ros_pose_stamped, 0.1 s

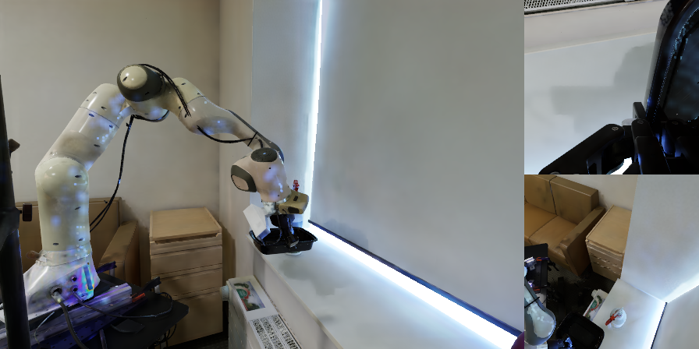R 379 -543 181, 46 -8 -88, 67 69 28, 11. Camera -383 -814 522, 89 44 -13, 45 -89 2
pose: {position: {x: 0.3793, y: -0.5426, z: 0.1809}, orientation: {x: 0.389, y: 0.889, z: 0.056, w: 0.235}}
gripper: {position: 0.0115}

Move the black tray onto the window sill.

pose: {position: {x: 0.4105, y: -0.5752, z: 0.1643}, orientation: {x: 0.382, y: 0.889, z: 0.049, w: 0.248}}
gripper: {position: 0.0002}
